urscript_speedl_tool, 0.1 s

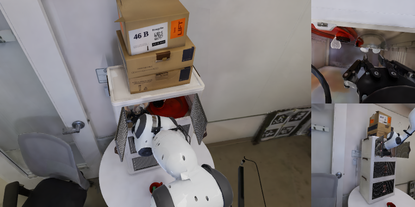R -108 841 740, -19 26 95, -97 10 -22, 45. Camera 1492, 0 73 68, 100 0 0

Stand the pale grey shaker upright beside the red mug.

speedl(in_tool([0.004, 0.001, -0.003, -0.01, 0.02, 0.04]), a=5)
rq_move(125)
